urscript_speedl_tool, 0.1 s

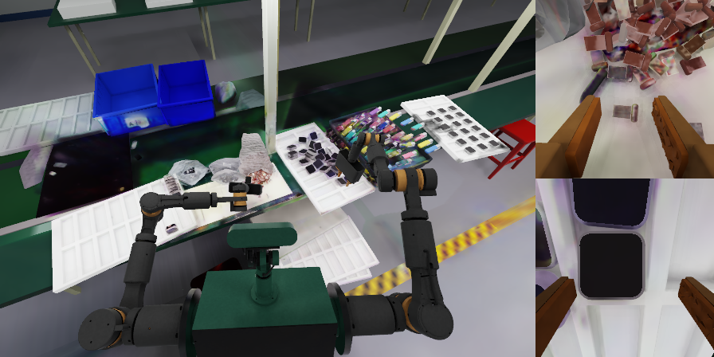R 374 943 730, -1 100 1, 43 1 -90, 59. L -93 965 692, 6 82 58, 99 0 -10, 29. Camera 1001, 0 79 62, 100 0 0

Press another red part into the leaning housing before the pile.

speedl(in_tool([0.000, 0.000, 0.000, 0.00, 0.00, 0.00]), a=5) # right
rq_move(49) # right
speedl(in_tool([0.000, 0.002, 0.004, 0.00, 0.00, 0.00]), a=5) # left
rq_move(152) # left
